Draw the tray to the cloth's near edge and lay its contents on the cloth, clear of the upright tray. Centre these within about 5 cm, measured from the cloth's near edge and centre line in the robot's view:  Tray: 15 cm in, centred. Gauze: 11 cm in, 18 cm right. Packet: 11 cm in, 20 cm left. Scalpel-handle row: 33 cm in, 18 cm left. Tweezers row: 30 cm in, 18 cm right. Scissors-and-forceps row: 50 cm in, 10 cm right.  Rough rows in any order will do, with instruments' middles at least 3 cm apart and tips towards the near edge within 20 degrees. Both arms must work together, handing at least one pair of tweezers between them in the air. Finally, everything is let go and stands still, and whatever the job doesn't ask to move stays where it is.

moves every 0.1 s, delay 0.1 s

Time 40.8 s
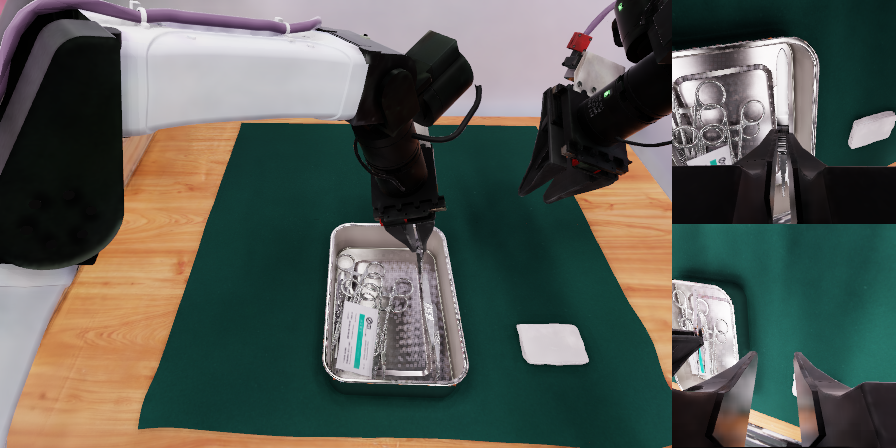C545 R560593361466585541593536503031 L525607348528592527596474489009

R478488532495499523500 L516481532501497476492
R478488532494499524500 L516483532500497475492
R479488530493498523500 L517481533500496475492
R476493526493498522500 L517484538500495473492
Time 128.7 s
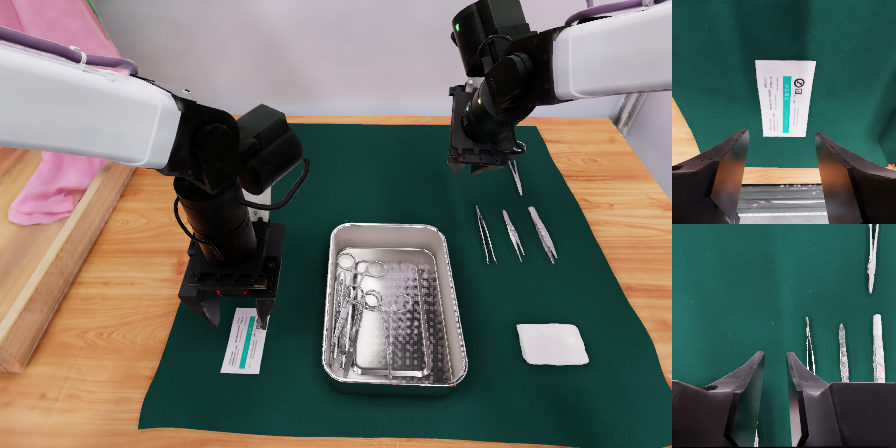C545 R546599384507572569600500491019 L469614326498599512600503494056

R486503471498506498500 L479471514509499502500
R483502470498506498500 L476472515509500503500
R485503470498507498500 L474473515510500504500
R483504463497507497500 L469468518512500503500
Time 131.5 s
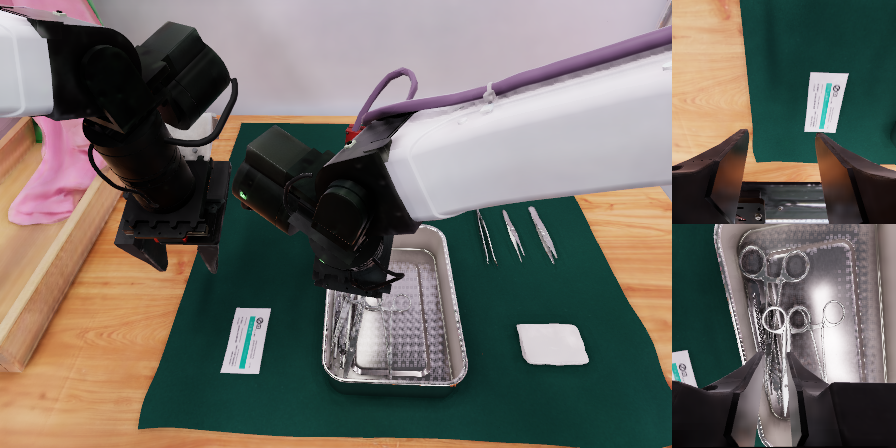C545 R505607339510577563598502481019 L456598334497595531600504496056

R510521501501502493500
R509519501501502493500
R510516501501502493500
R510513501501502493500
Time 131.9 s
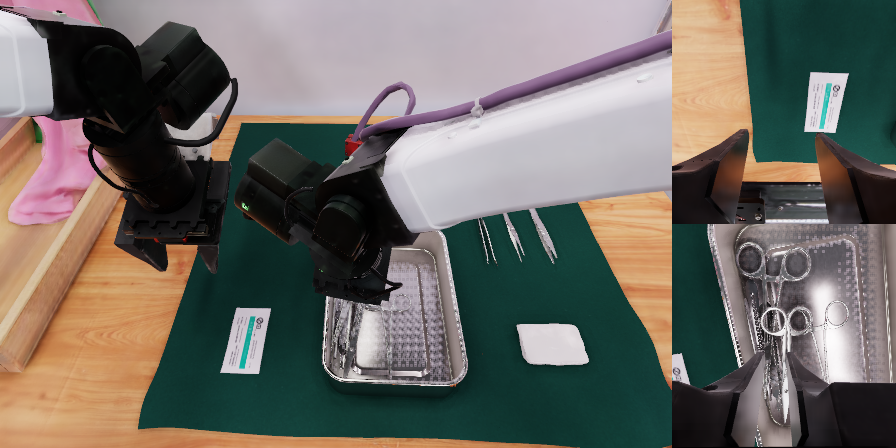C545 R505610339510577563598502481019 L456598334497595531600504496056

R510511501501502493500
R511511501501502493500
R511511500501502493500
R510510500501502493500
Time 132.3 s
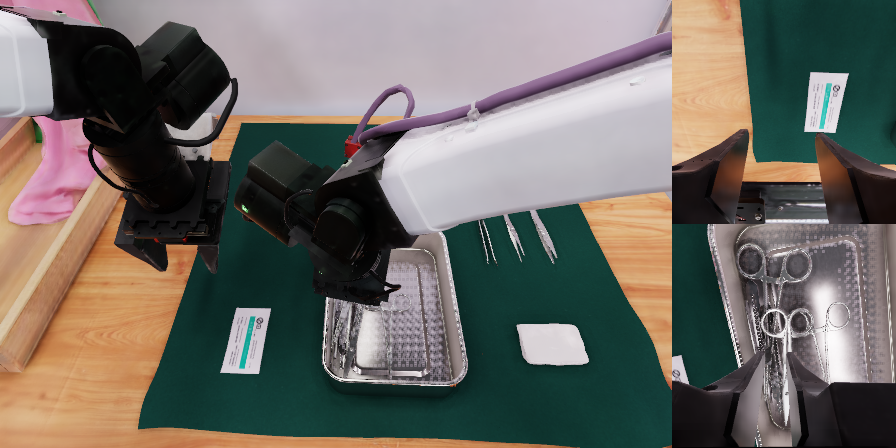C545 R505611339510577563598502481019 L456598334497595531600504496056

R507507500500502495500
R505502500500501497500
R503499499
R501497499
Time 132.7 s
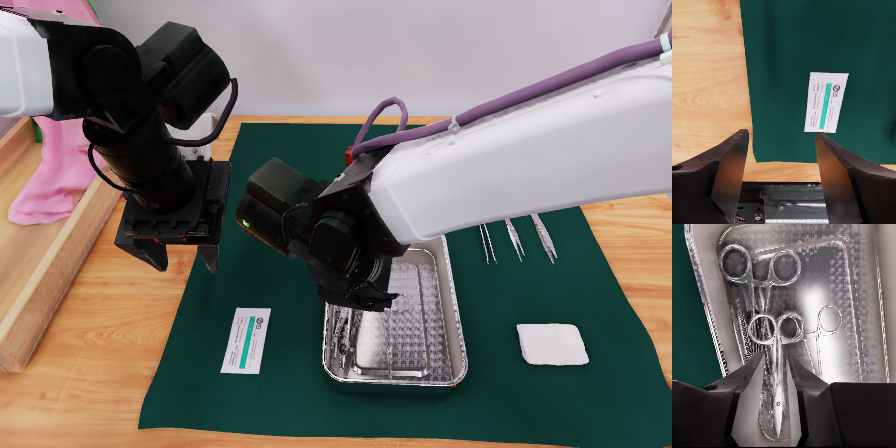C545 R508614339515576563598497479019 L456598334497595531600504496056

R501498498
R500498499
R498497499
R498497500
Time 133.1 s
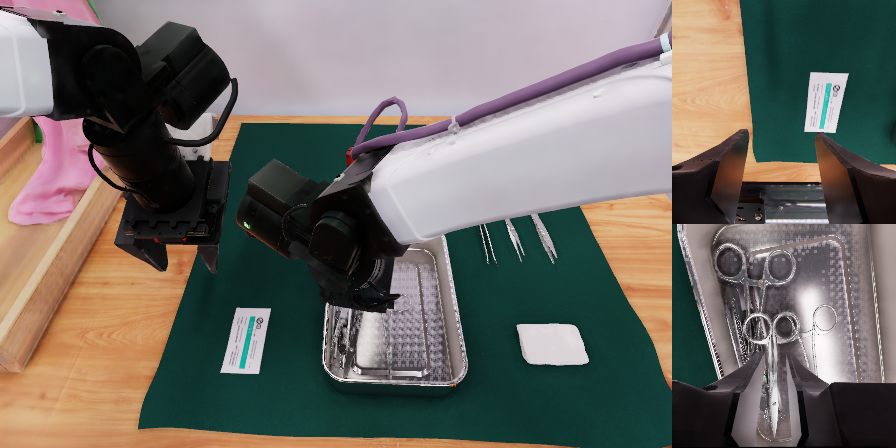C545 R509614339517576563598496479019 L456598334497595531600504496056

R498497500
R497497501
R497497501
R497501500
R496505500
R495509499
R495512499
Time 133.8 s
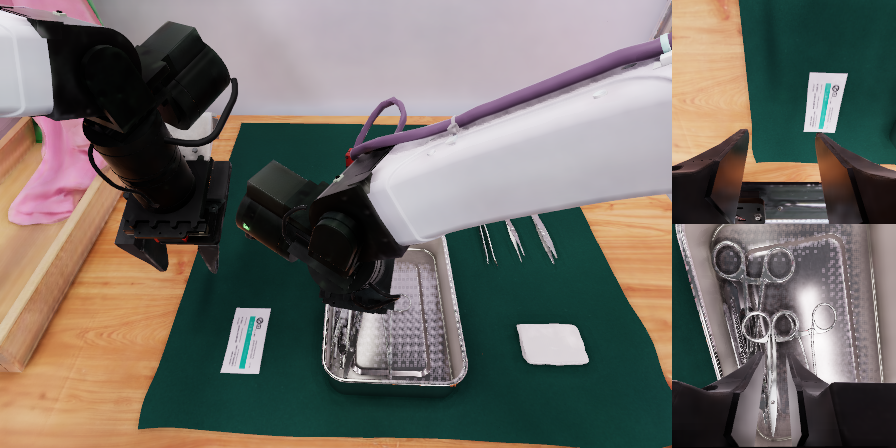C545 R508614338517576563598495480019 L457598334497595531600504496056

R496513499
R498515499
R500517499
R501518499
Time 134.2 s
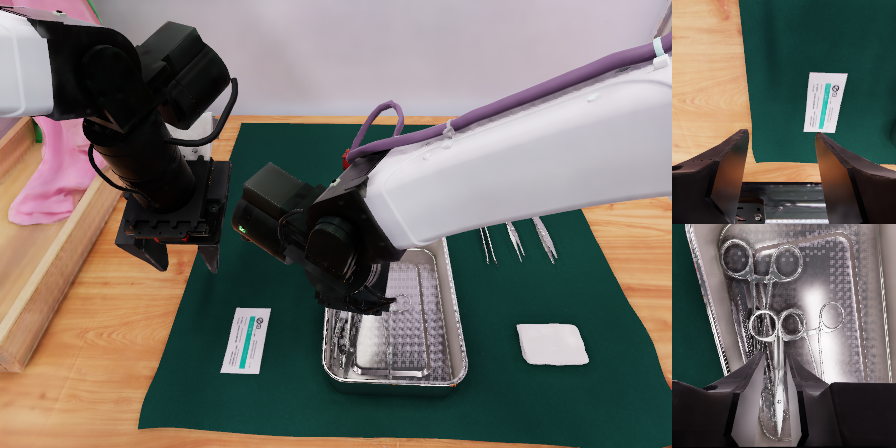C545 R507614338515576563598497480019 L457598334497595531600504496056

R502518498
R502518498
R502518498
R501516499
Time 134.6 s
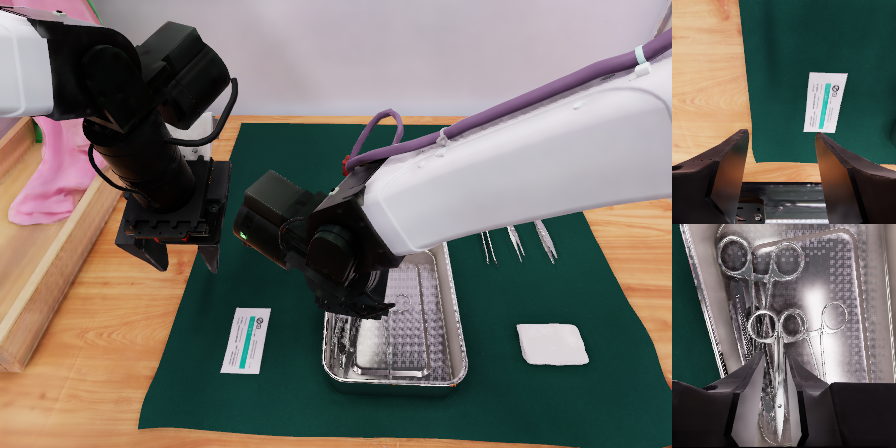C545 R507616338515576563598497480019 L457598334497595531600504496056

R502514499
R502512499
R502511498
R502511498
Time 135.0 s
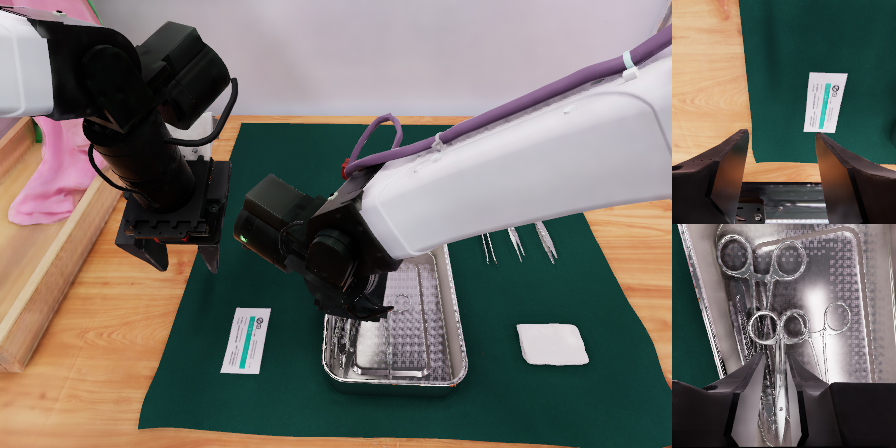C545 R507617339515576564598497480019 L457598334497595531600504496056

R503511498
R503510498
R501507499
R500503500
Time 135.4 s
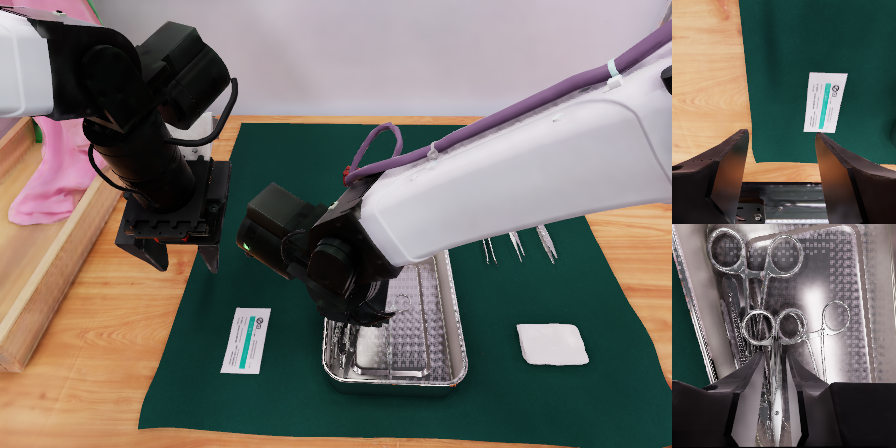C545 R507620338516576563598496480019 L457598334497595531600504496056

hold
hold
hold
hold
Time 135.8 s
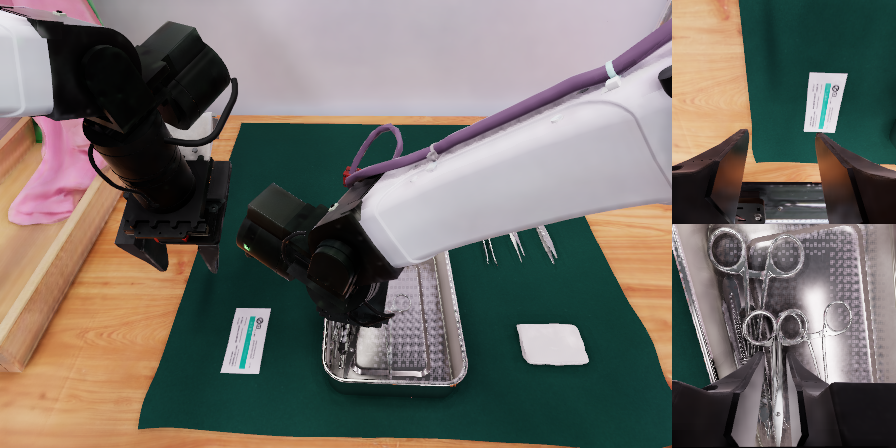C545 R507620338516576563598497480019 L457598334497595531600504496056

R500501499500500500481
R500501499500500500481
R501501499500500500489
R501501499500500500492
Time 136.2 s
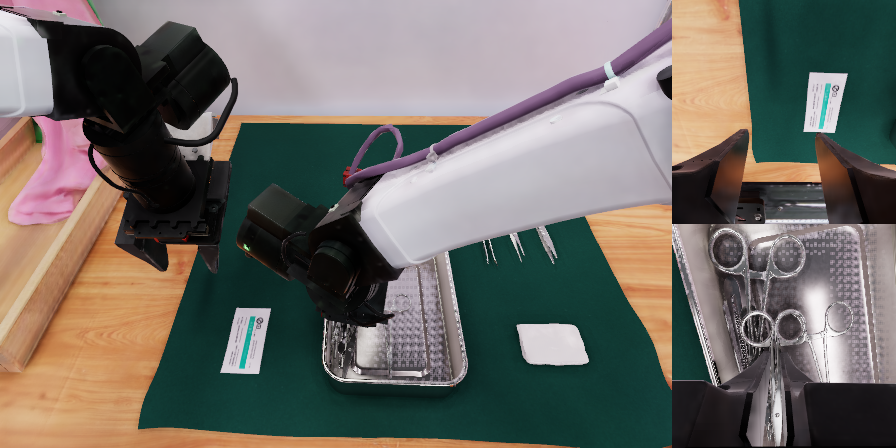C545 R507620338515576564598497480009 L457598334497595531600504496056

R501501499500500500492
R501501499500500500492
R501498499
R501496499
R501490499
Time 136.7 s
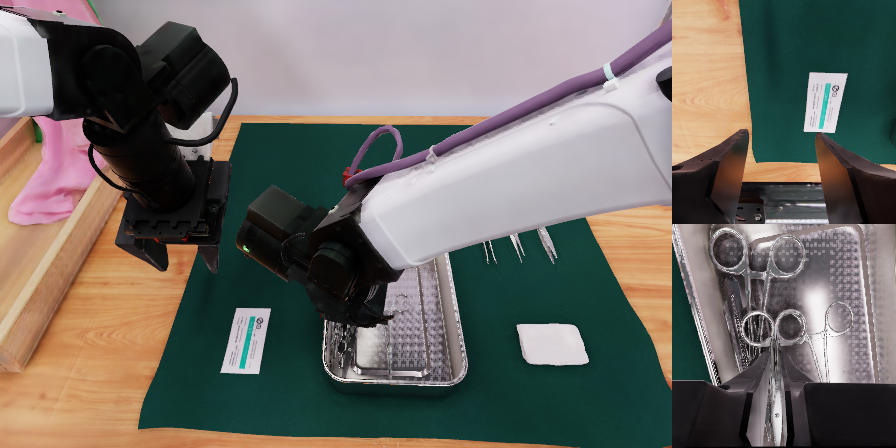C545 R507620338515575564598497480009 L457598334497595531600504496056

R501485499
R501472499
R501460499
R499444500
R494430503501500503492
R493438504502500505492
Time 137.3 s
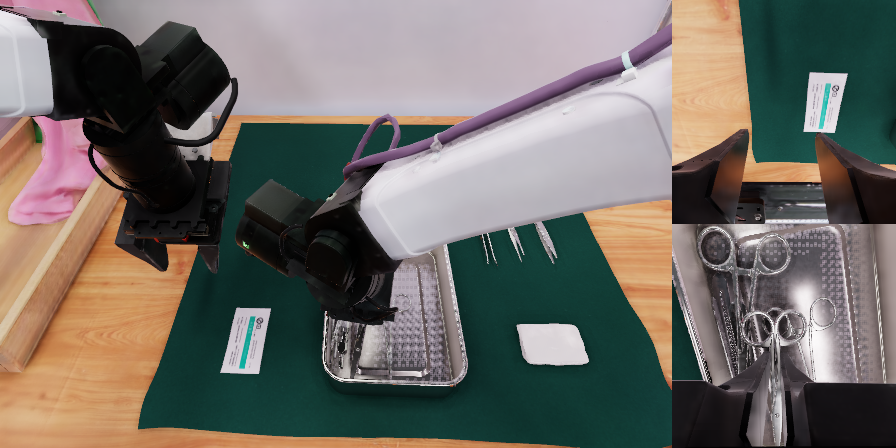C545 R509616337519576562598493479009 L457598334497595531600504496056

R496454502502500504492
R501473498
R501480499
R498480501
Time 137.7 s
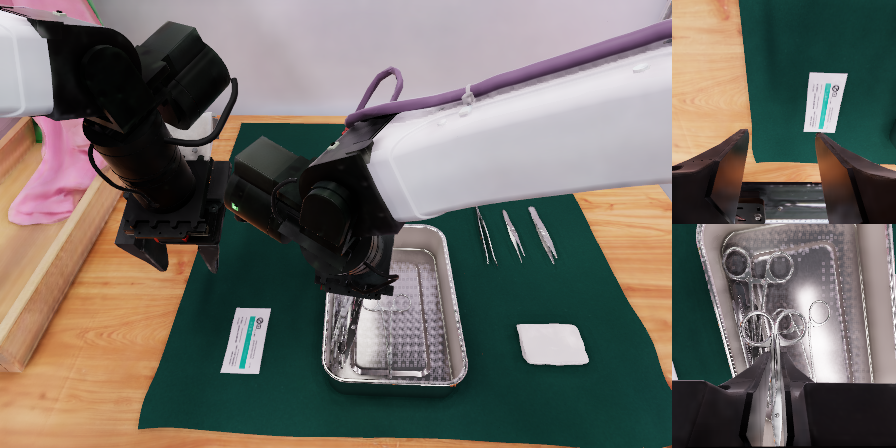C545 R508607338518576563598494479009 L457598334497595531600504496056

R497480501501500503492
R495480502501500503492
R494482503502500504492
R496489502501500503492
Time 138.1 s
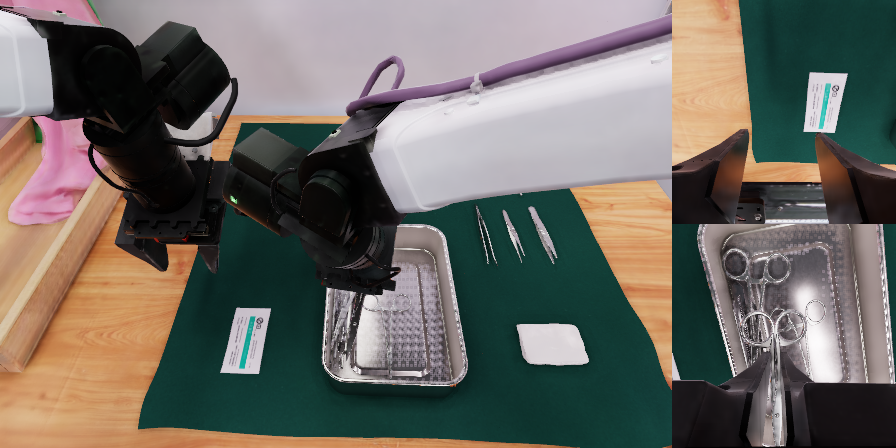C545 R508605338518576562598494479009 L457598334497595531600504496056

R500498499
R500503499
R500504499
R500504500
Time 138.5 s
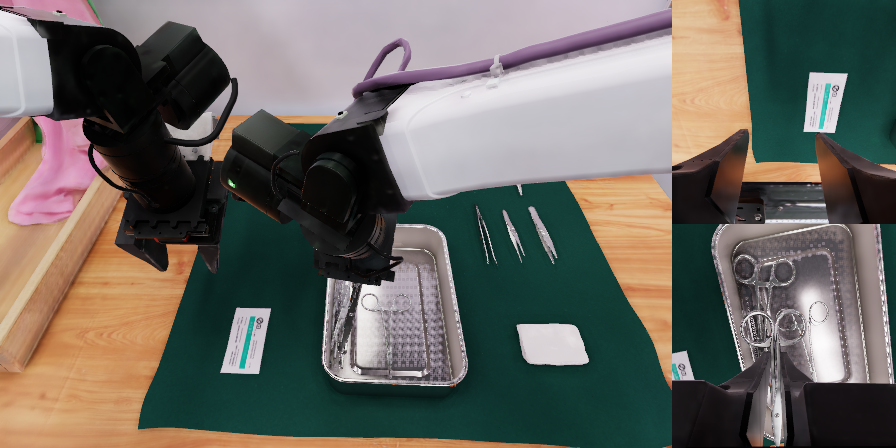C545 R507601338516576564598497479009 L457598334497595531600504496056

R500503500
R500503500
R500503500
R500503500
R500503500
R500503500
R503503515501499499492
R505502530
R507502543502498499492
R505501538502498499492
R502499540503496500492
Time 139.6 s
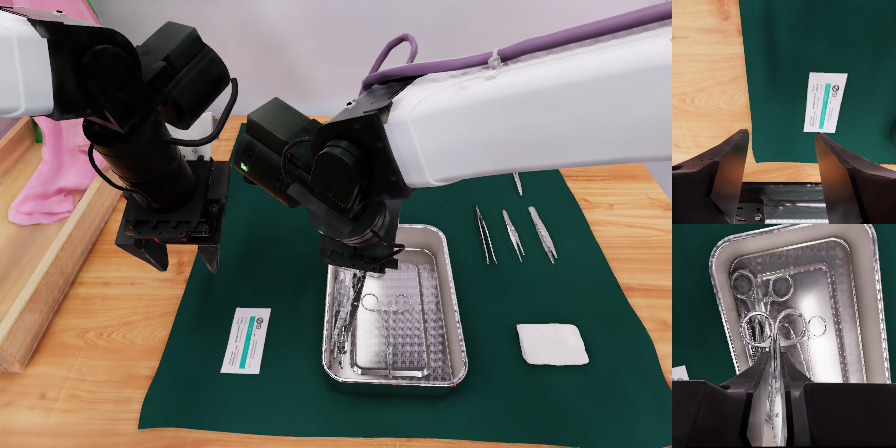C545 R509602343517576563598497479009 L457598334497595531600504496056

R499497541504494500492
R499496549504494500492
R500497541504495500492
R501497543504495500492
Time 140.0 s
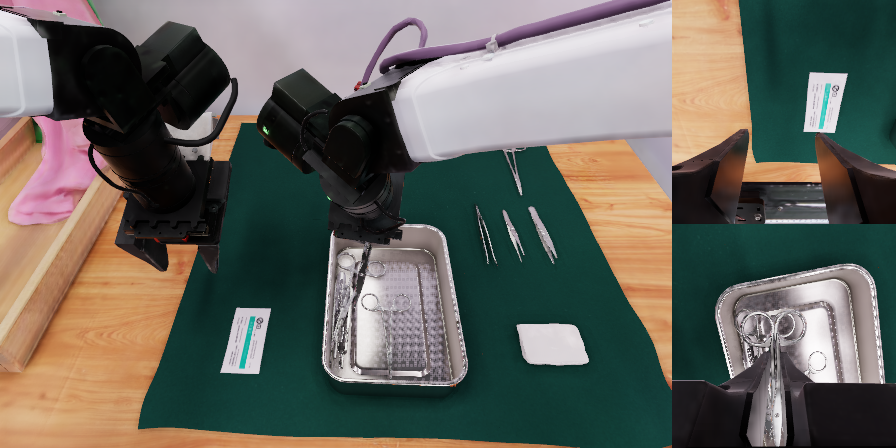C545 R511602355516575565598496480009 L457598334497595531600504496056

R501497543504494500492
R501496551504494500492
R501497543504496501492
R502497543504496500492
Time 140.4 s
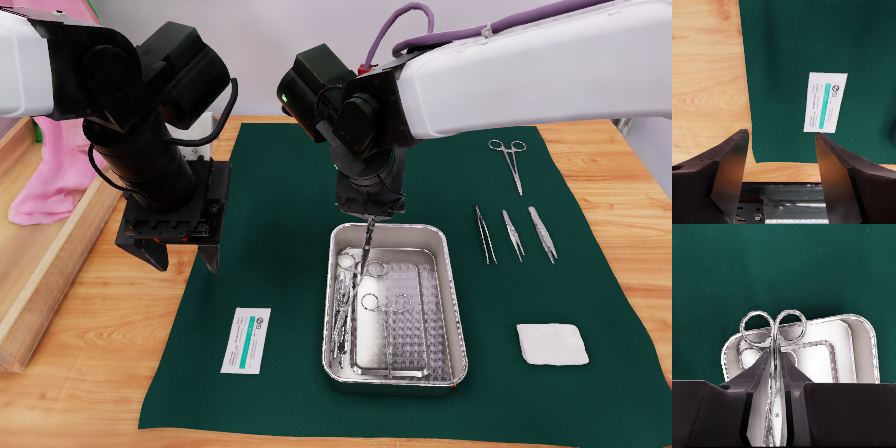C545 R513602366515573566598496482009 L457598334497595531600504496056

R501496543505495500492
R501495551505494500492
R501496542505495501492
R504496544505496500492
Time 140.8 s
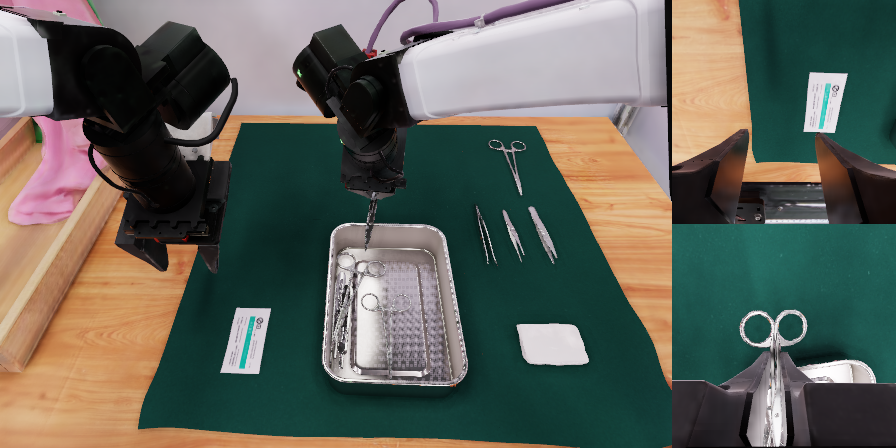C545 R514603377514572568599496484009 L457598334497595531600504496056

R503495545505495500492
R501494553506495501492
R502495543505495501492
R505497543505496500492
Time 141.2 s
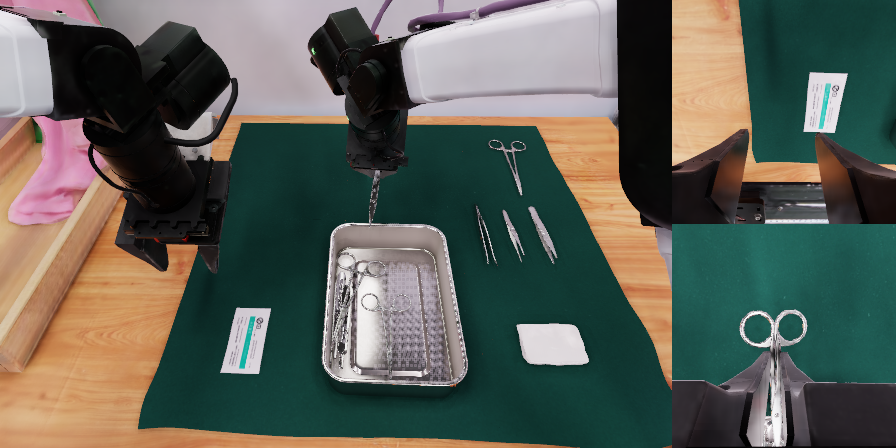C545 R516602389513571570599497486009 L457598334497595531600504496056

R504498544504495500492
R502497551505495500492
R505505553505495500492
R508513550504496500492
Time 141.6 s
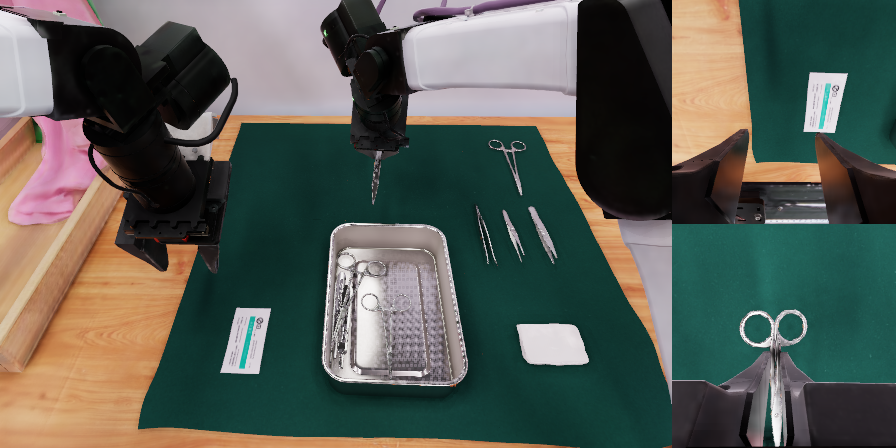C545 R517603400511569571599497487009 L457598334497595531600504496056

R507515542504496500492
R504518540504496500492
R502517537504496501492
R501514537505497501492
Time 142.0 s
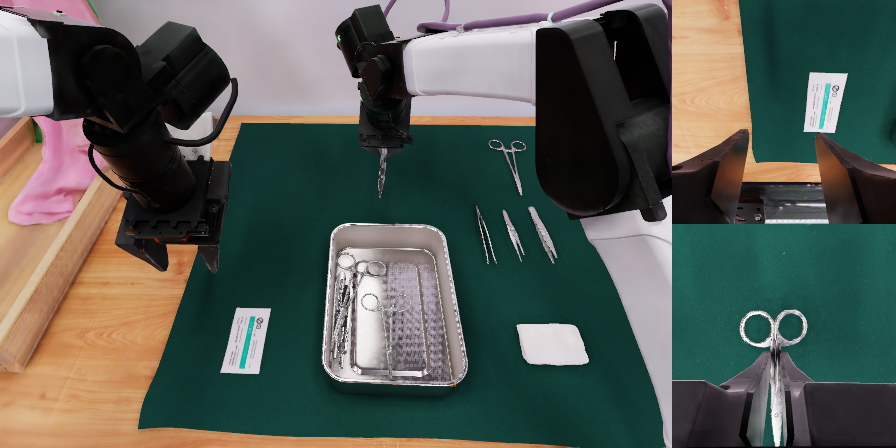C545 R520610411511570571599496489009 L457598334497595531600504496056

R501508528505497501492
R502506524505498501492
R501504522505498501492
R500503524506498502492
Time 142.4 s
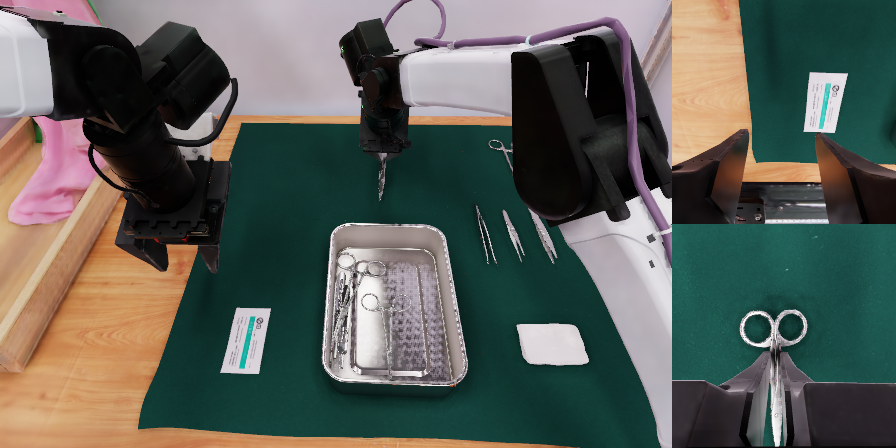C545 R520616416511570571599496489009 L457598334497595531600504496056

R501505523505498502492
R503505520504498501492
R502503519504499501492
R502504516504499501492
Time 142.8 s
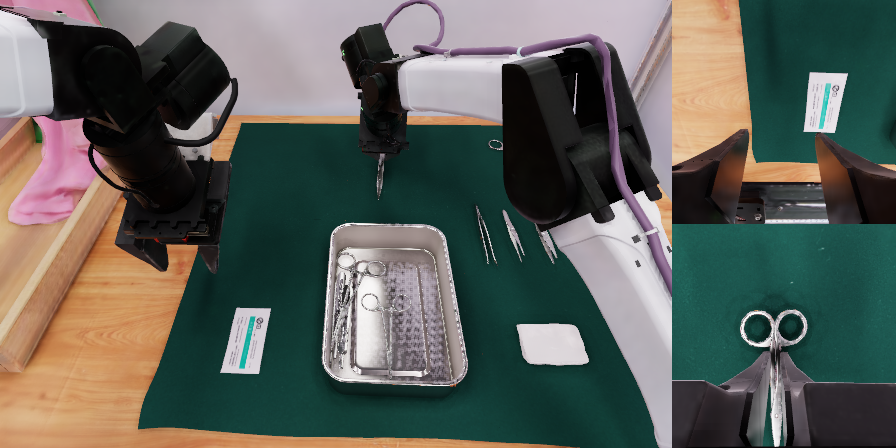C545 R520618419510569572599497490009 L457598334497595531600504496056

R502507513503499500492
R503510510
R502509510
R503508510
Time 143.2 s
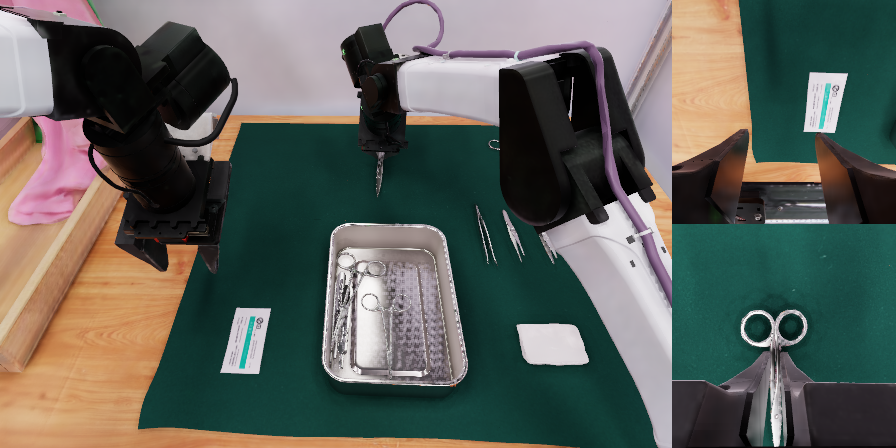C545 R520618420509568572599497490009 L457598334497595531600504496056

R503507510
R503507509
R503507509
R503506509
R503506508
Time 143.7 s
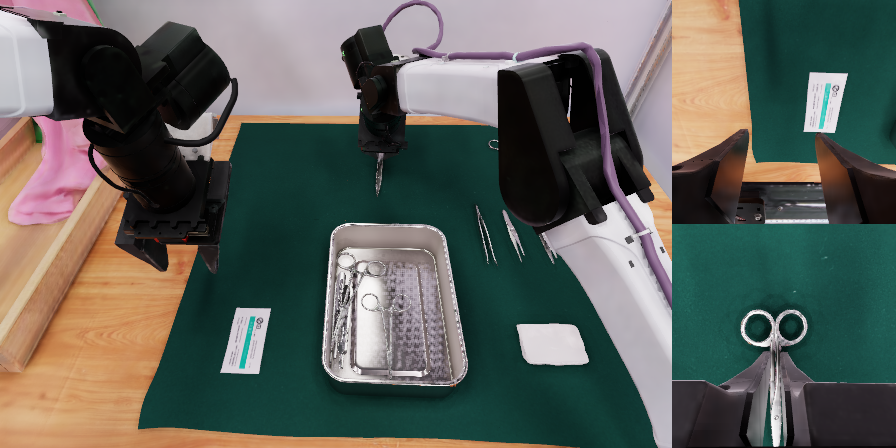C545 R520619421509568573599497490009 L457598334497595531600504496056

R503504506
R502501504
hold
hold
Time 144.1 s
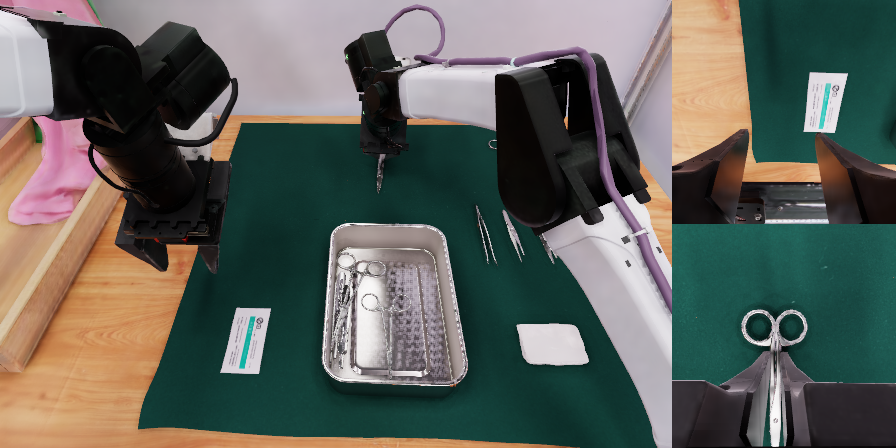C545 R521620423509567574600497490009 L457598334497595531600504496056

hold
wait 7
R500500499499500500519
R499500499499500500519
R499500499500500500518
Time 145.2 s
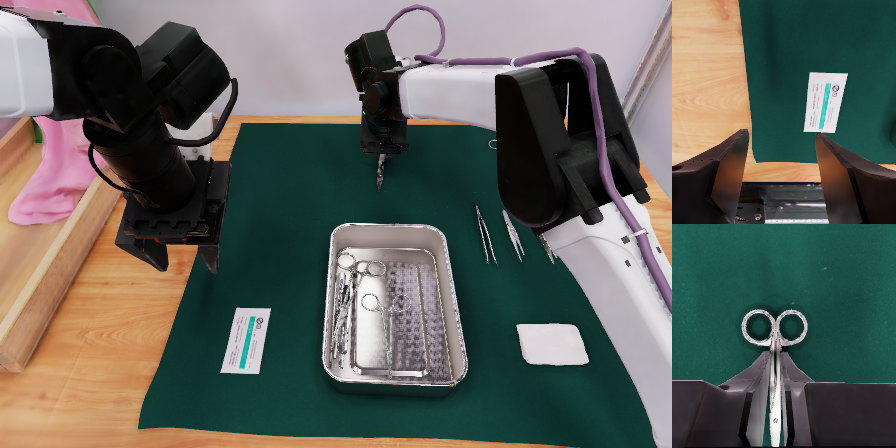C545 R521620423509567574600497491009 L457598334497595531600504496056

R500498499
hold
hold
hold
hold
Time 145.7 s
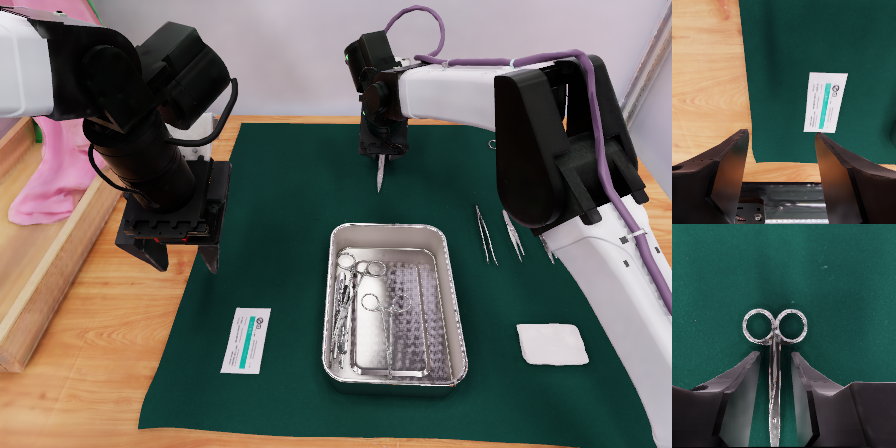C545 R521621423509567574600497491027 L457598334497595531600504496056

hold
R500495498
R500491498
R500475494501500501500
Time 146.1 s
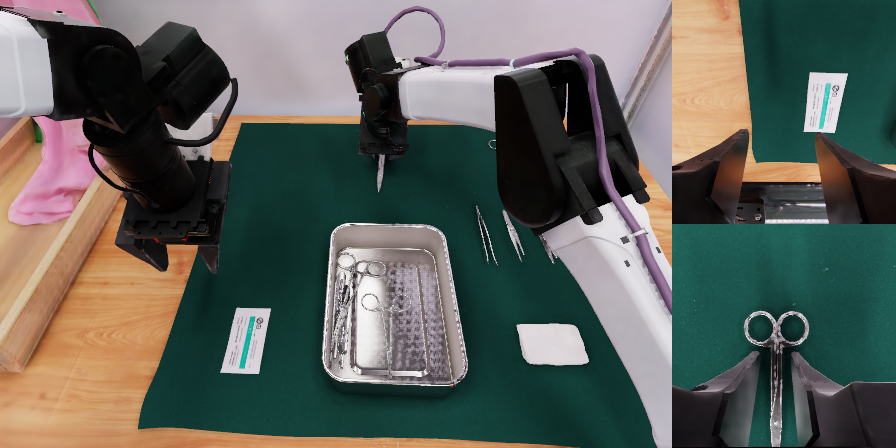C545 R521621423509566574600498491027 L457598334497595531600504496056

R499459491503500502500
R496446473501501503500
R491433462501502505500
R488435456501503506500
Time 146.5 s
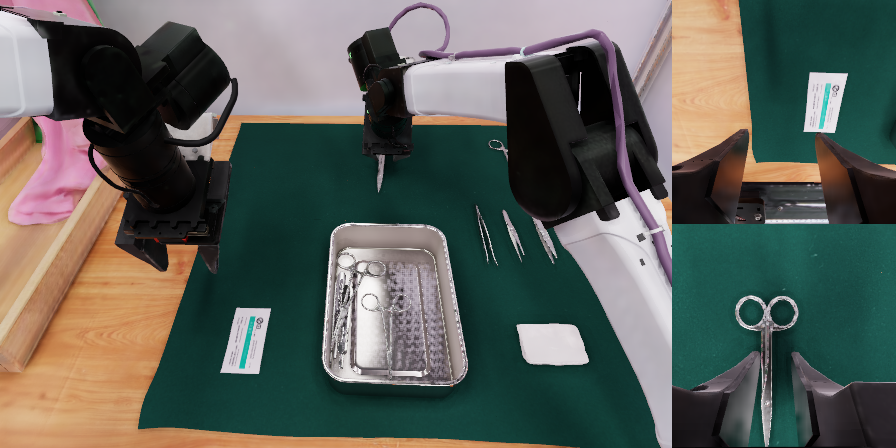C545 R522618418509568572599496490027 L457598334497595531600504496056

R482443455501503506500
R484459455500504505500
R492478468499505503500
R496489466498506503500
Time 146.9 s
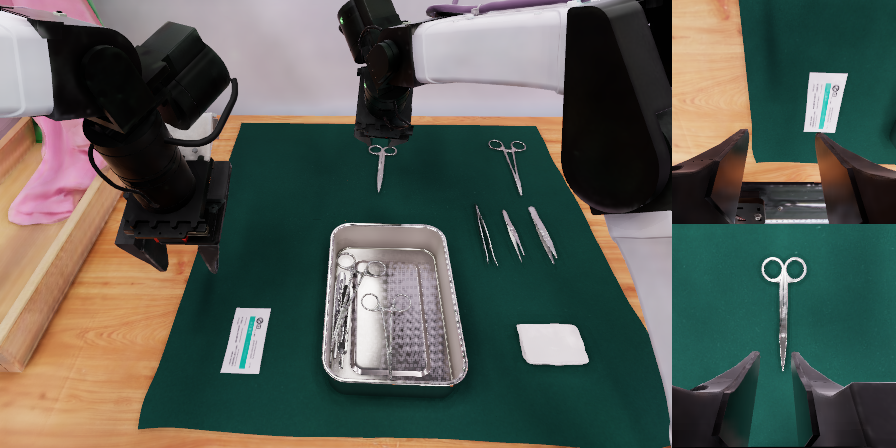C545 R517602405505569572600502491027 L457598334497595531600504496056

R497490464499506503500
R496488457500506504500
R492480469503505504500
R489476471505505506500
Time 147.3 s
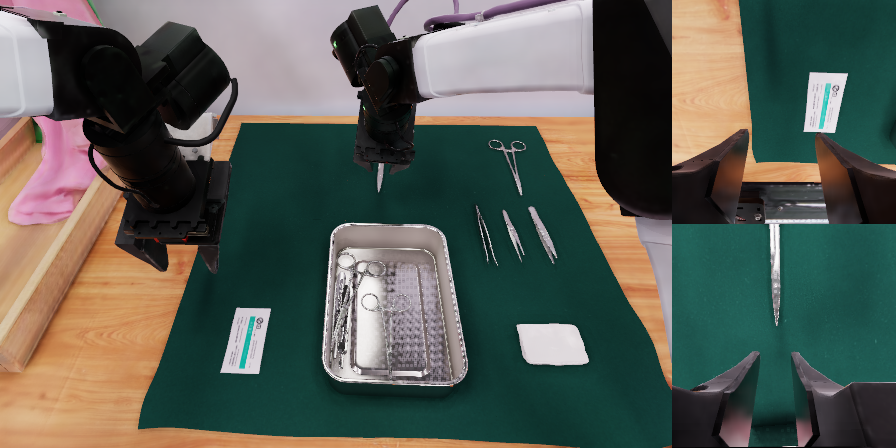C545 R517606392507574567599502488027 L457598334497595531600504496056

R490479472505506506500
R493486463503507506500
R492485474504506505500
R490483473505506506500
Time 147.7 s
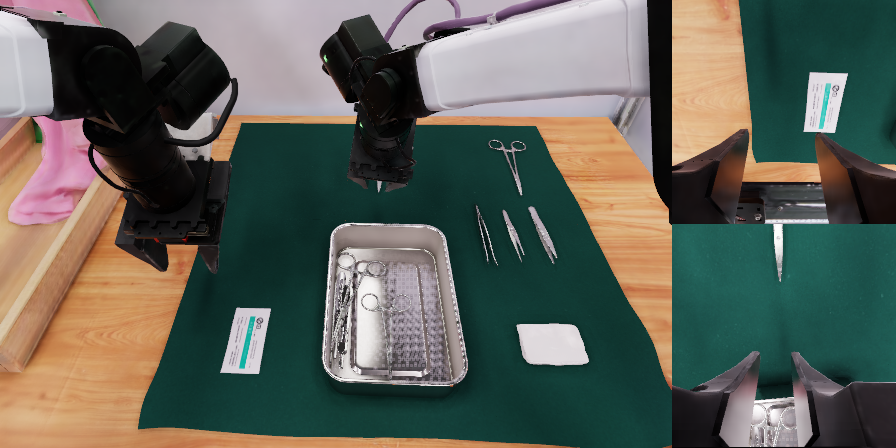C545 R515605382506575566599504486027 L457598334497595531600504496056

R490483472505507506500
R491486463503507506500
R491485474504506505500
R492486472504506505500
